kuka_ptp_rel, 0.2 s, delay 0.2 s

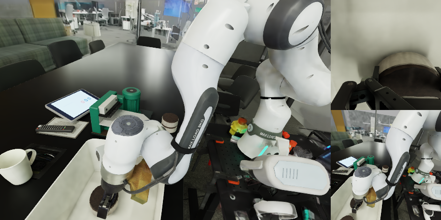R joints 30 45 -4 -114 -11 168 40, 565 267 20, 17 -1 -99, 4 100 0, 79. Camera 429 561 583, -1 -86 -52, -99 -6 13

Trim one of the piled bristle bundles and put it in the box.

GRIP(39.0)
